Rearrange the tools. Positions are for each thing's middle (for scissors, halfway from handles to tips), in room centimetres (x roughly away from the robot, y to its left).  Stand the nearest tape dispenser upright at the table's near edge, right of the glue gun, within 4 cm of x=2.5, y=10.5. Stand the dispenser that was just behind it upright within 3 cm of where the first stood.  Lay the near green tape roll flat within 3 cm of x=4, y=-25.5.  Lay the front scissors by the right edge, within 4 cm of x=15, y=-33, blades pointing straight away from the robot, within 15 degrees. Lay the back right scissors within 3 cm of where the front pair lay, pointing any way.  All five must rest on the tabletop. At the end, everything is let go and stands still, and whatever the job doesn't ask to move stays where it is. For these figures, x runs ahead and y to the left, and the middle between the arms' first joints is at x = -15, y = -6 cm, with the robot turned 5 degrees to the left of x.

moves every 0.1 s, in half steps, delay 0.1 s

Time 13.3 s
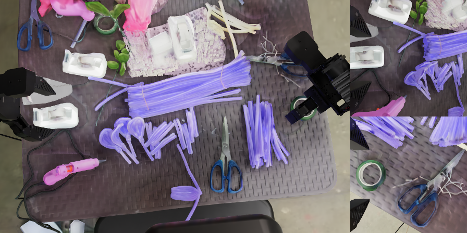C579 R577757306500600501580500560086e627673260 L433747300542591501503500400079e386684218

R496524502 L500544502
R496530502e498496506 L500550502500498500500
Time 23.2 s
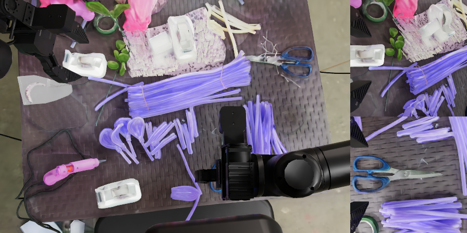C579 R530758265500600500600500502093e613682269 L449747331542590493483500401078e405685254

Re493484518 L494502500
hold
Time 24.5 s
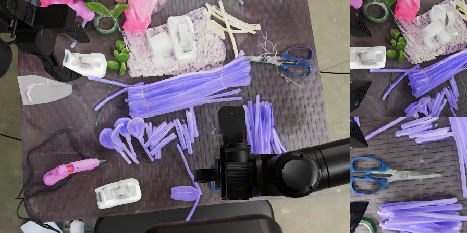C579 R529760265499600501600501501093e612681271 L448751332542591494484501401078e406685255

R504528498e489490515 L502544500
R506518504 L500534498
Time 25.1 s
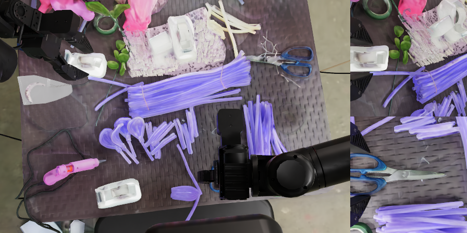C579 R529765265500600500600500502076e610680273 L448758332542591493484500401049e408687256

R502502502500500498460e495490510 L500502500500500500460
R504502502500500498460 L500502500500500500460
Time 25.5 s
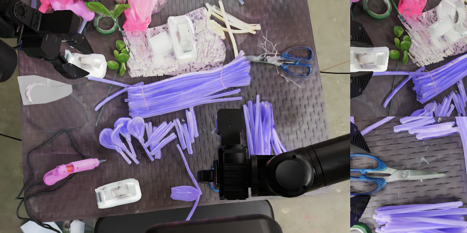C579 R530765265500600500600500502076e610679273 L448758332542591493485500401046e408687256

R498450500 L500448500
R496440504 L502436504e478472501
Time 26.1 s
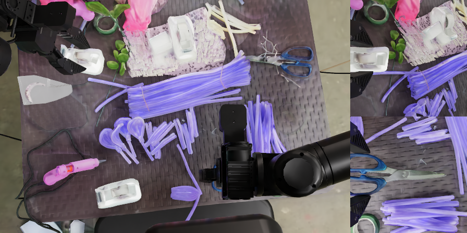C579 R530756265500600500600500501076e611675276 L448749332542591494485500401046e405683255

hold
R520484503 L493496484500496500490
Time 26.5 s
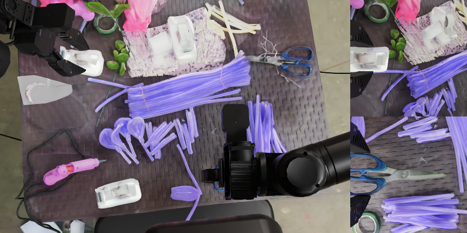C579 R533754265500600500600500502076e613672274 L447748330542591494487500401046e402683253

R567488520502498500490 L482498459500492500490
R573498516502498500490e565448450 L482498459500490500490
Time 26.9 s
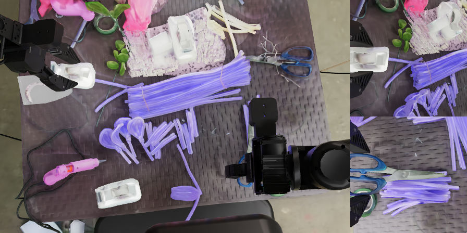C579 R545752268500600500600500504076e626663265 L443748322542591497494499400046e395682243

R573498518502498500490 L482496457500490500490
R573500518 L480498457500490500490
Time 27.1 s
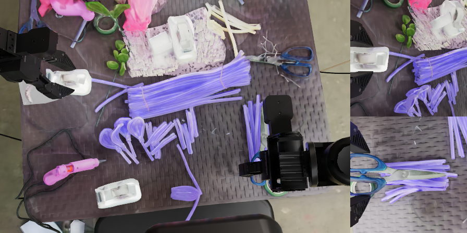C579 R553752269500600500600500506076e632659259 L441748318542591499498499400046e391681238

R575500518500498498490 L482498459500492500490
R575500518 L480498459500490500490
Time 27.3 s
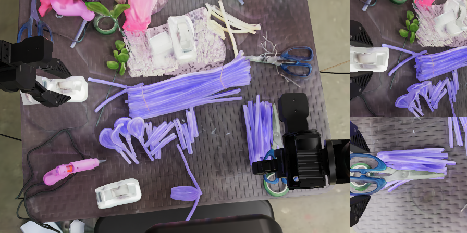C579 R560752270500600500600500507076e636656252 L439748314542591500502499400046e388679233

R573498518 L480498459500490500490
R573502518502500500490 L480508459500492500490
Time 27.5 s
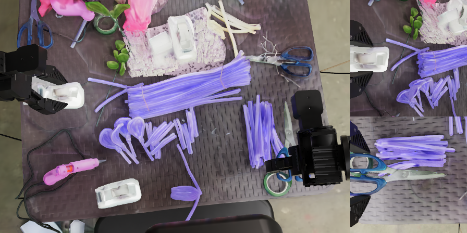C579 R567752271500600500600500508076e639653246 L437748310542591502506499400046e385677229

R571506520502498500490 L482516463500492500490
R545504515 L489514475
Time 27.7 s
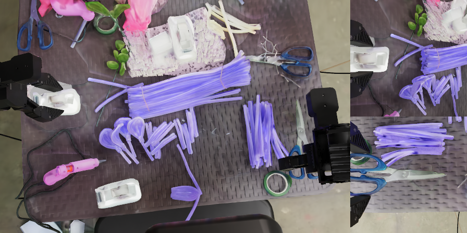C579 R576753273500600500600500510076e641651239 L434749305542591504510499400046e383674224

R529518512 L495518486
R522532507 L496522492502498500490
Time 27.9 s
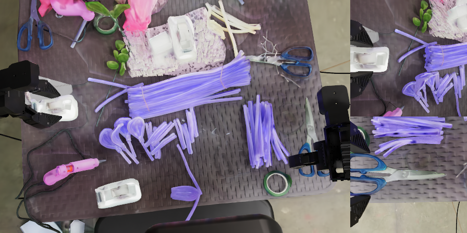C579 R578753274500600501600500509076e642651237 L434750304542591504510499401046e382673223

R526536501 L495526490
R514522497 L496516492
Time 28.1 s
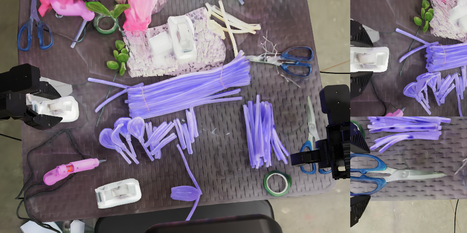C579 R580756275500600501600500509076e642651237 L433753303542591505511500401046e382673222

R506520496 L500512496
R500522498 L500512500
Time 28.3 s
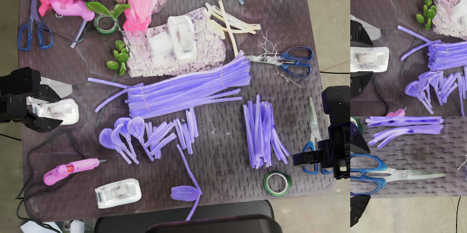C579 R582758275500600501600500509076e642651237 L433754302542591505511500401046e382674222

R502524496 L500516500
R500520498 L502514500
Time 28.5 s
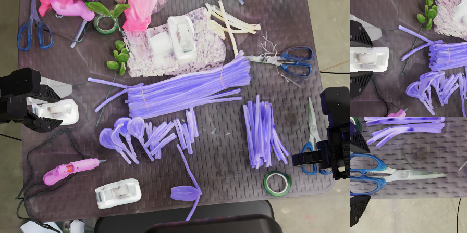C579 R582760275500600501600500509076e642651238 L433755302542591505511500401046e382674222

R500516498 L500510500
R500514498 L500508500
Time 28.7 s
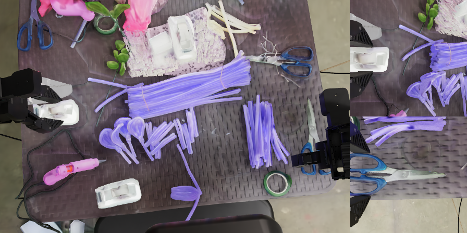C579 R582762275500600501600500509076e641652239 L433756302542591505511500401046e383674222

R500516498 L502510500
R500516498 L502510500
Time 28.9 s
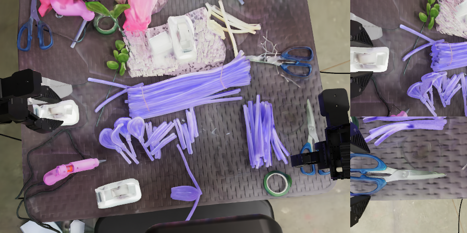C579 R582763275500600501600500509076e641652240 L433757302542591505512500401046e383675222

R500510498 L502506500
R500506498500498500514 L500502500500498500521
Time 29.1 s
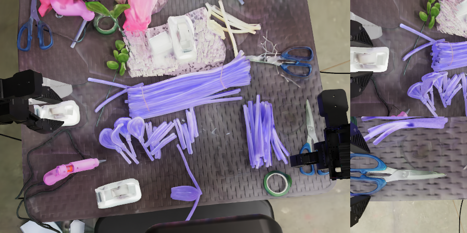C579 R582765275500600501600500509076e641653240 L433758302542591505511500401046e383675222

R500504498500498500512 L502502500500500500521
R500502498498500500510 L502502500500500500519
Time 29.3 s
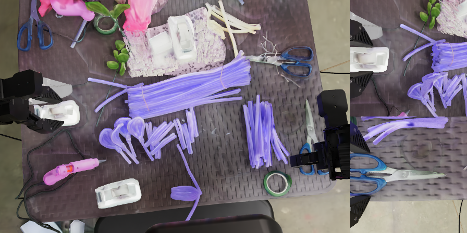C579 R582765275500600501600500510079e641653240 L433758302542591505512500401052e383675222

L500502500500500500509
hold
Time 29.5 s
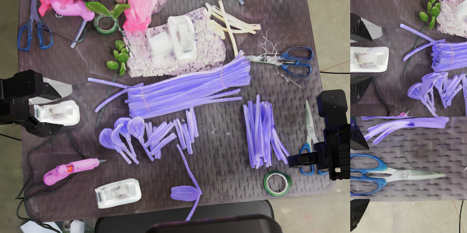C579 R582765275500600501600500510086e641653241 L433758302542591505512500401064e383675222

hold
hold
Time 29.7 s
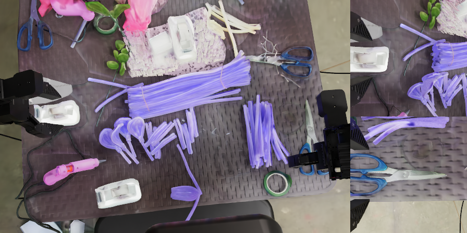C579 R582765275500600500600500510086e641653240 L433758302542591505512500401065e383675222

R500470504500496500500 L500490500
R500440508500494500500 L498480500
R497448516 L496482500
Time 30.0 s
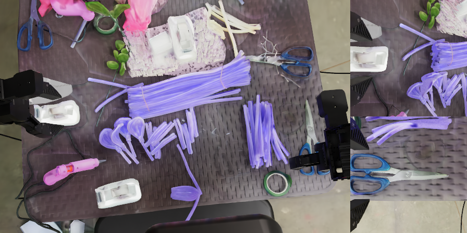C579 R582762274501600499599500512086e641652240 L433758302542591505512500401065e383675222

R496466536504484500500 L496478502
R495472550502470500500 L496472500
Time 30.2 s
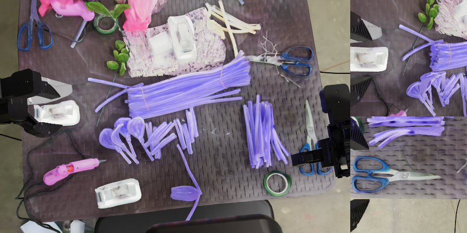C579 R582757276501600499599500517086e641651240 L433756302542591504512499401065e382674221

R492482568502464502507 L494466502
R492494570502462502507 L492466502
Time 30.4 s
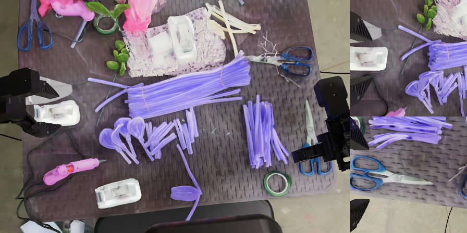C579 R581755280500600499596500527087e640651243 L433753302542591505512499401065e382673221

R494500570502462500506 L490468501
R492500568502462498500 L490470501
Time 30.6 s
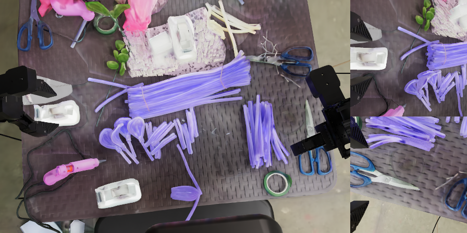C579 R580755288500600499590501543093e637652251 L432749302542591505512500401065e381671221

R492502568502462500500 L490472501
R492502566502462500500 L490474501
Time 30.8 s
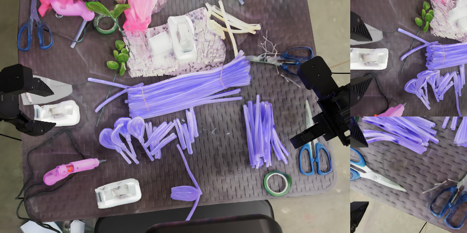C579 R579756294500600499583501555093e634652256 L431747302542591505512500401065e381669220

R494500568502464500500 L488476501
R490500566502462500500e472512540 L486476499
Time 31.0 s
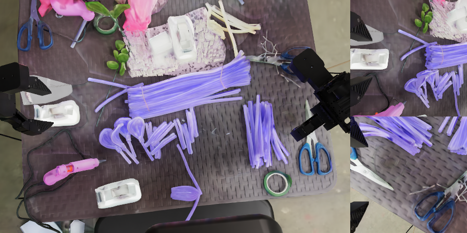C579 R579756299500600499577501564093e632652260 L430745302542591505512500401065e380669220

R492500566502462500500e472512536 L486476499
R489504557500464500500 L488476499
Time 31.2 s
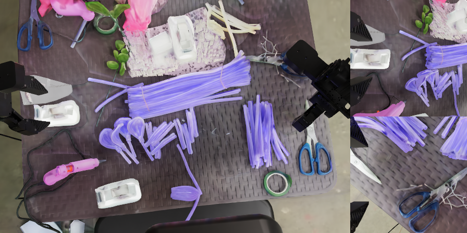C579 R579756306500600500567500574093e629653265 L429743302542591505512499401065e380667219

R491502558500464500500 L488478499
R490500562502462500500 L486478499
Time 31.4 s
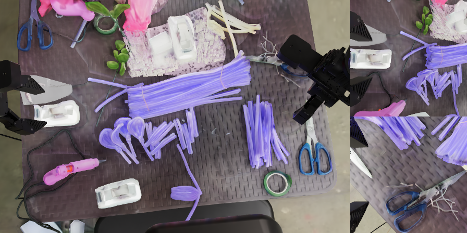C579 R578757311500600500557500582093e627653268 L428741301542591505512499401065e379666219

R493502560502462500500 L484478499
R491504558500460500500 L484478501
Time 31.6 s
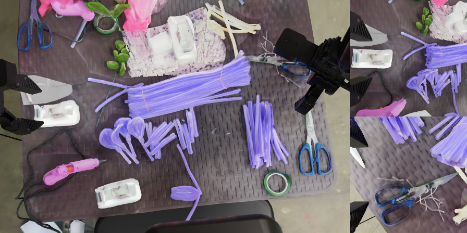C579 R577757318500600500545500589093e625652270 L426740301542591504512499401065e379665218

R495504554500464500500 L484480501
R497502546500472500500 L486482501
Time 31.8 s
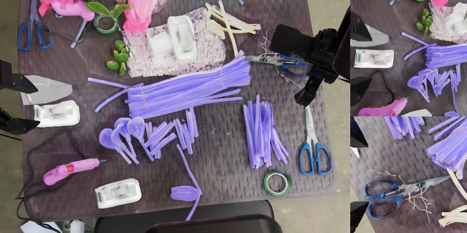C579 R576758323499600500532500595093e623651272 L425738301542591504512499401065e379664218

R498502536500478498500 L488484499
R499500522502486498500 L492490500
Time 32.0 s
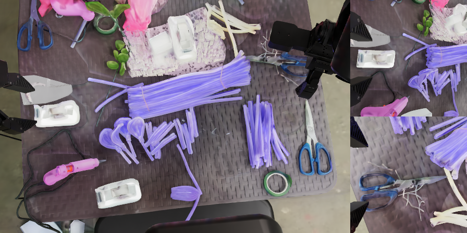C579 R576758327499600500523500597093e621650274 L424736301542591505512499401065e379663217

R497500518502488500500 L494492500
R499500518500488502500 L494492500
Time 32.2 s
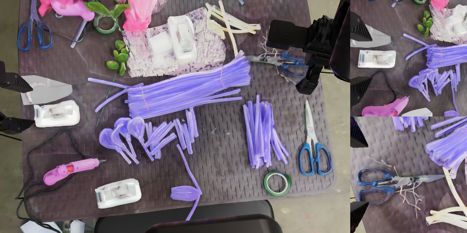C579 R576758329500600500519500598093e620650275 L423736301542591505512500401065e378662217

R499500520500490500500 L494490502
R499500516500490500500 L494492502
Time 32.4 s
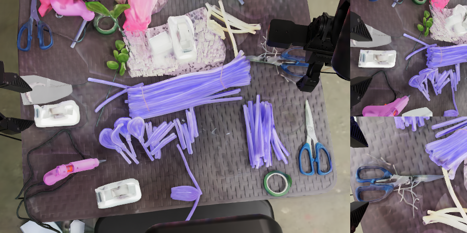C579 R576758331500600500515500599093e620649275 L423735301542591505512500401065e378662217

R497500516500490500500 L494492500
R501500516500492500500 L494492500
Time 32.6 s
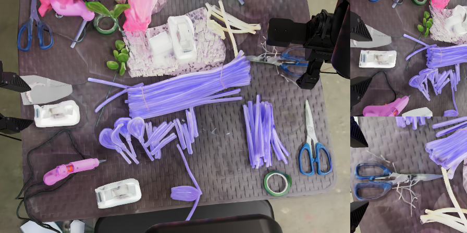C579 R576758333500600500511500599093e619649276 L423735301542591505512500401065e378662217

R497498514500492500500 L496492500
R497498512500492500500 L496494500
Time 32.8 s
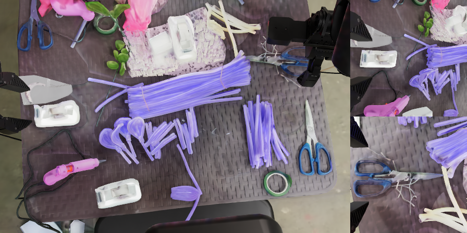C579 R576759334500600500508500600093e619649276 L422734301542591505512500401065e378661217

R498500508 L496496500
R500500504 L498496502
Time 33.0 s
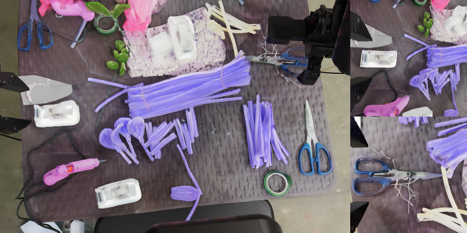C579 R575759335500600500506500600093e619649277 L422734301542591505512500401065e378661217

hold
hold
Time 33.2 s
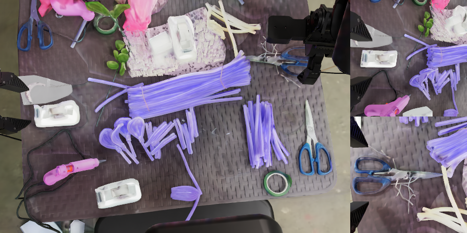C579 R575759335500600500506500600093e618649277 L422734301542591505512500401065e378661217

hold
hold
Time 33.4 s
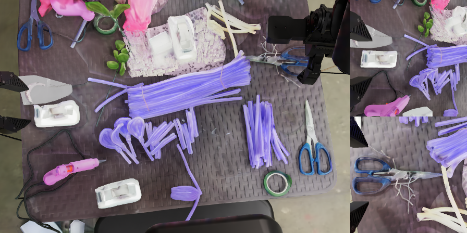C579 R575759335500600500505500600093e618649277 L422734301542591505512500401065e378661217

R496514502
R494530504500498500500
R494536498
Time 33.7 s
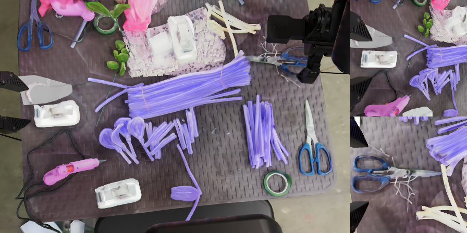C579 R575760336500600500505500600093e618649277 L422733301542591505512500401065e378661217

R498534496
R500522496500500500460
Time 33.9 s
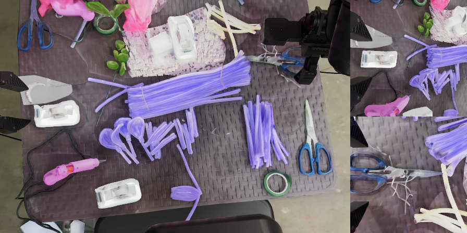C579 R574763336500600500504500600093e617651278 L422733301542591505512500401065e378661217

R500512494500500500460
R500504496500500500460
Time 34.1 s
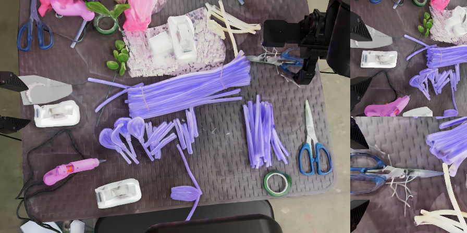C579 R574765336500600501504499600082e616651278 L422733301542591505512500401065e378661217

R500502496500500500460
R502502496500500500460
